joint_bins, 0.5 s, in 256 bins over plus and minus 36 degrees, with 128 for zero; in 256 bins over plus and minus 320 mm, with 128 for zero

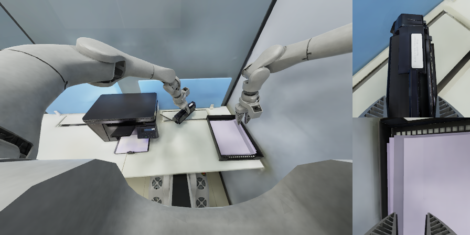R joints 54 -52 -150 -98 -26 47 54, 306 -409 182, 1 -30 -95, -1 95 -30, 34. L joints -20 14 119 -67 -113 37 11, 496 -50 109, 34 -29 -90, -65 -76 0, 60. Base. Head 0 47. Camera -114 25 678, 68 0 -73, 0 -100 0

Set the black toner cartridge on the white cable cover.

128 128 128 128 128 128 128 77 143 115 132 152 137 121 117 39 128 128 128 128 128
